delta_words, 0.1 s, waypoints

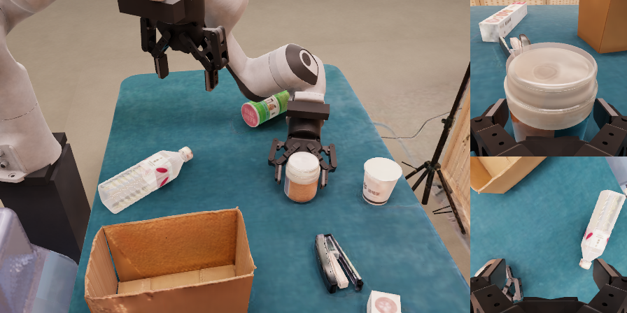R -82 345 623, 0 100 0, -88 0 47, 85. L 135 622 672, -14 36 -92, -99 -3 14, 85. Camera 660, 0 63 77, 100 1 0

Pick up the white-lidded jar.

R right 1 up 1 away 1 tipaway 0 L right 1 down 8 near 2 ccw 1 tipright 2
